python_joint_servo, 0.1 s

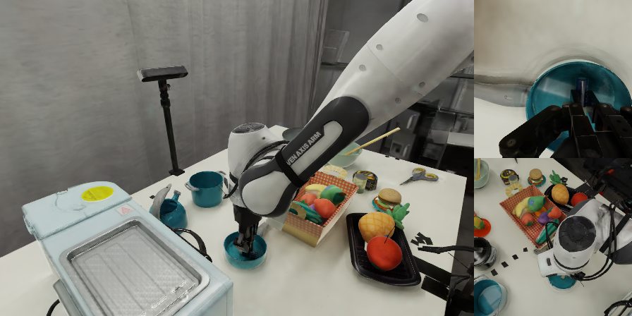R joints 11 54 -1 -91 2 144 -9, 662 111 20, -3 0 -100, -31 95 1, 14. Camera 355 531 563, 57 -69 -46, -77 -64 1
arm.servo_j([0.185, 0.938, -0.022, -1.583, 0.036, 2.505, -0.160])
arm.gripper.move(0.014)

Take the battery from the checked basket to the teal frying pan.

arm.servo_j([0.175, 0.941, -0.021, -1.578, 0.031, 2.529, -0.183])
arm.gripper.move(0.000)
